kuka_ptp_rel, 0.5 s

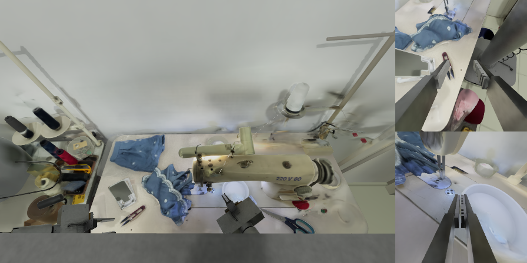R joints 98 -90 1 56 -71 -52 -82, 324 -79 54, 82 37 -45, 50 -83 23, 3. L joints -50 -19 137 -125 42 6 -47, 204 323 129, 24 -66 -71, -94 -33 -1, 37. Torso joints 17. Base. Camera 80 -2 823, 60 4 -80, 1 -100 -4

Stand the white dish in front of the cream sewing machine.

R: PTP_REL {A1 -3.63, A2 5.12, A3 -7.72, A4 2.80, A5 -8.50, A6 2.13, A7 3.57}
R: GRIP(0.0)
L: GRIP(36.4)
